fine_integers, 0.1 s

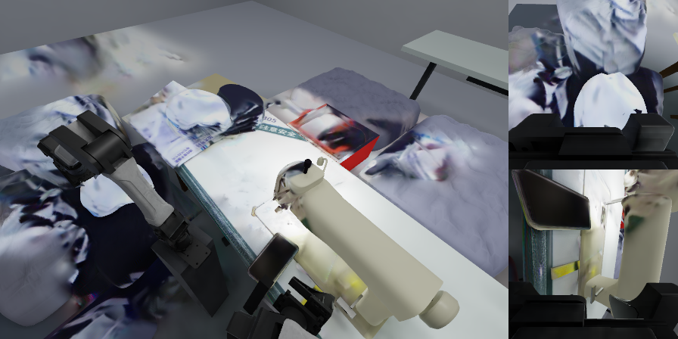R 72 -71 290, 82 -3 -57, 56 -8 82, 72. L -50 820 212, 6 64 -77, 100 -8 1, 41. Camera -118 -3 922, 53 38 -76, 60 -80 1
7156,-7106,28974,17153,15603,8717,7250,-4970,81995,21220,-19004,-17586,-6944,4093

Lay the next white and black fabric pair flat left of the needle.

7152,-7115,28951,17153,15603,8714,7400,492,77649,24612,-19341,-18033,-6350,4740
